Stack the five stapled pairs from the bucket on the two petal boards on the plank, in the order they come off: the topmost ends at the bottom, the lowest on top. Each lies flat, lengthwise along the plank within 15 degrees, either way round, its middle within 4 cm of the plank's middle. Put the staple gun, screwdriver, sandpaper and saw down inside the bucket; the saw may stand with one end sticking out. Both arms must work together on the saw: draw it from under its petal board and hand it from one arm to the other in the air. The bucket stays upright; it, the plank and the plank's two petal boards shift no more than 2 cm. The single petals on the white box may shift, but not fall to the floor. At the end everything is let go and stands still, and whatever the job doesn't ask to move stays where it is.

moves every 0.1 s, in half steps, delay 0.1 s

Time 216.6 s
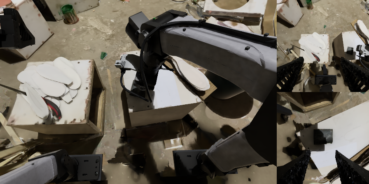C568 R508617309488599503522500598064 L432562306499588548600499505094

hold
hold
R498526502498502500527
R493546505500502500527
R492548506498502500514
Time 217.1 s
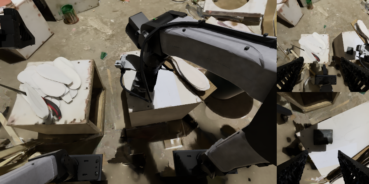C568 R508620309488599502522500598090 L432562306499588548600499505094

R490546508
R487536511
R490524508
R490524506
R492522506
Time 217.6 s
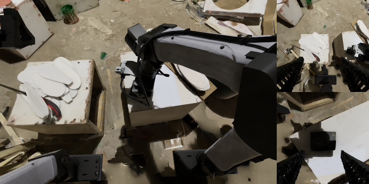C568 R507627309489599501521501598090 L432562306499588548600499505094

R493524505
R496520501
R495518503
R495518503
R495520503
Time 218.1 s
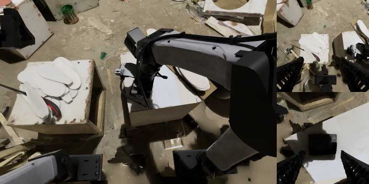C568 R506631310488599502521500598090 L432562306499588548600499505094

R496522501
R496516501
R496508501
R498504500
hold
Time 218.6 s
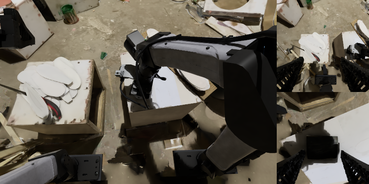C568 R506633310488599502521500598090 L432562306499588548600499505094

hold
hold
hold
hold
hold
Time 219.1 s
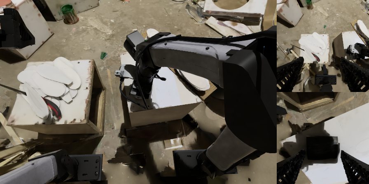C568 R505633310488599502522500598090 L432562306499588548600499505094

hold
R500502500500500500495
R500502500500500500495
R500500500500500500492
R500500500500498500492
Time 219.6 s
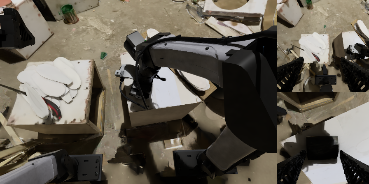C568 R505633310488599502523501597084 L432562306499588548600499505094

R500500500500498500492
R500500500500498500492
R500500500500498500492
R500500502500500500492
R500500500500500500492
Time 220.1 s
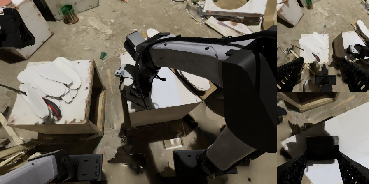C568 R505634310488599502523501597070 L432562306499588548600499505094

R500500502500500500492
R500500502500500500495
R500498502502498500495
R500500500500500500506
hold
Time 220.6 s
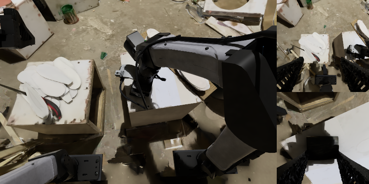C568 R505634310488599502523501597068 L432562306499588548600499505094

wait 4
R500460502
R500424500
R501390504
R508370502
R531374499502506500500
R552386497502512500500
R580418502500526500500
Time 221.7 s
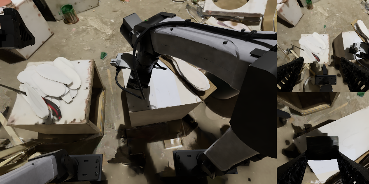C568 R504619313486599504523499597068 L432562306499588548600499505094

R598440510500538500500
R578456508502534500500
R579470506502536500500
R584480503500538500500
R581482506502536500500
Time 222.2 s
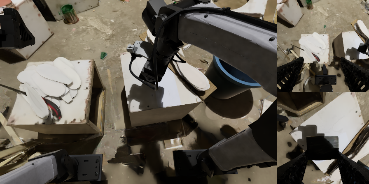C568 R517613316487599507540499591068 L432562306499588548600499505094

R589480516506540501500
R586478519508540502500
R576478519510536502500
R581480522510540502500
R582480527512540503500
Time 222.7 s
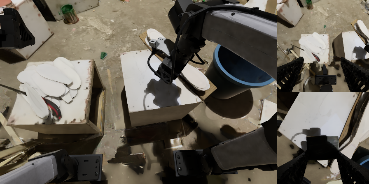C568 R533614318489599507560501580068 L432562306499588548600499505094

R576478527514538503500
R580478528514540501500
R582478529514540501500
R574478527514536501500
R582480529514540501500
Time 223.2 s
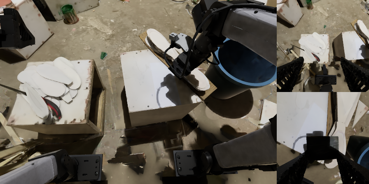C568 R547615323490599511577501564068 L432562306499588548600499505094

R584482529512540501500
R576482527512538501500
R580486528512540501500
R583488533510540500500
R576490534510538500500
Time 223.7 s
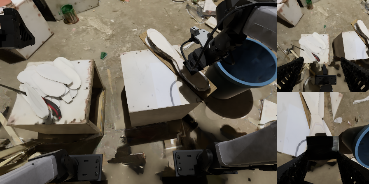C568 R561615326492598516589500545068 L432562306499588548600499505094

R582490537510540500500
R584486544513542499500
R581482543513538499500
R586482544513540499500
R591484543513542499500
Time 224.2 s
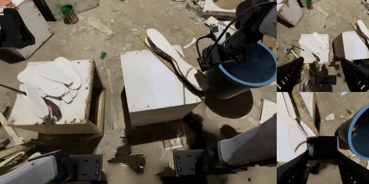C568 R575617330495598519597500523068 L432562306499588548600499505094

R583484539511538498500
R590484539511540498500
R592484539511542498500
R586484538511540496500
R590486537511542496500
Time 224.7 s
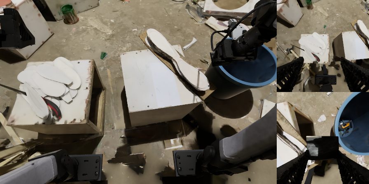C568 R589618336498598521600502501068 L432562306499588548600499505094

R594486536509544496500
R591484535509540496500
R597486532509544496500
R600486529507546495500
R592486527508542494500
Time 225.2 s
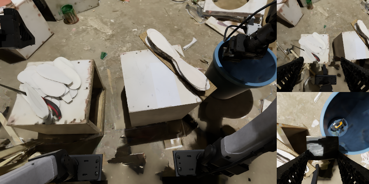C568 R603619342502597524598504478068 L432562306499588548600499505094

R595488524505544495500
R598490520503546495500
R592488519503542495500
R596492510499544496500
R591494504498544498500
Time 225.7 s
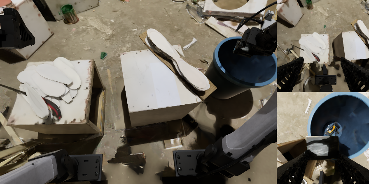C568 R619620350508596528589506456068 L432562306499588548600499505094

R589492504498542498500
R565494492497532497500
R556494488495530497500
R550492489495526497500
R551492493495526497500
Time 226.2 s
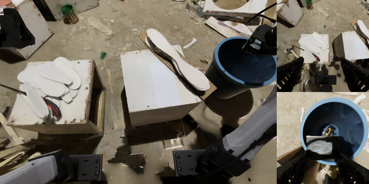C568 R629620353511595528581508442068 L432562306499588548600499505094

R552494489495524497500
R547494484493524496500
R543494481493522496500
R541494483493520496500
R541494483495518497500
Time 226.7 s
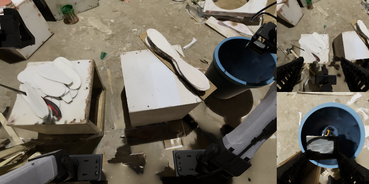C568 R633621355512595527576509436068 L432562306499588548600499505094

R541494483495518495500
R535494479493516494500
R531492480493514494500
R527492480495512495500
R525492479495510495500
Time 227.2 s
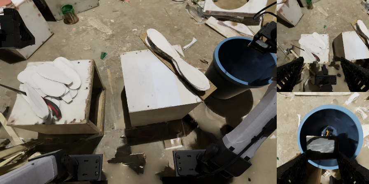C568 R636621356513596527573509433068 L432562306499588548600499505094

R525494479495510495500
R523492479495510495500
R520492482495508495500
R515492487497506497500
R507492495
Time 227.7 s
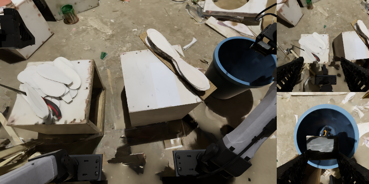C568 R638621353515596524571506430068 L432562306499588548600499505094

R502496502
hold
R498504502
R498504502
R498504502
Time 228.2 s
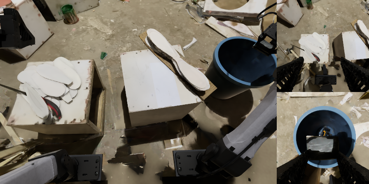C568 R639619353516596524570505429068 L432562306499588548600499505094

R498504502
R498504502
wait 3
R501530504
R503560507502500498500
R503566507
